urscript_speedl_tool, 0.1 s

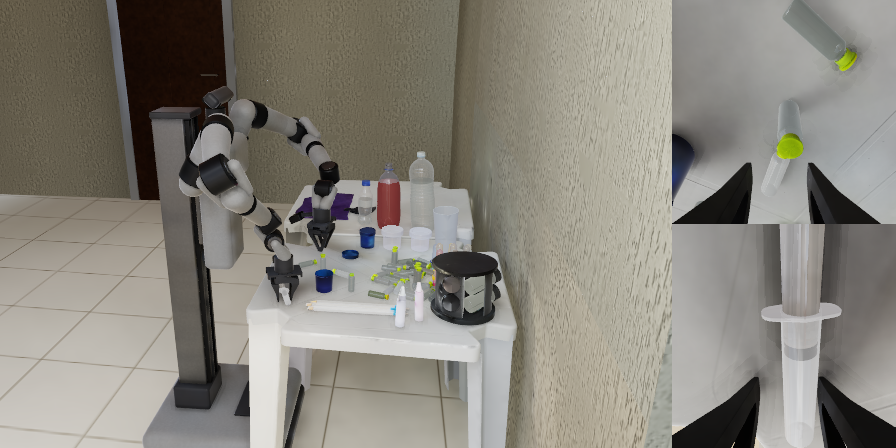R -155 820 1603, -2 100 -1, 97 2 23, 34. L -46 737 1808, 1 100 0, 35 0 94, 32. Camera 832, 0 34 94, 100 0 0

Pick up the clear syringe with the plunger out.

speedl(in_tool([0.007, 0.003, -0.004, -0.04, 0.03, -0.05]), a=5) # right
rq_move(151) # right
speedl(in_tool([-0.004, -0.003, -0.037, 0.01, -0.03, 0.00]), a=5) # left
rq_move(163) # left
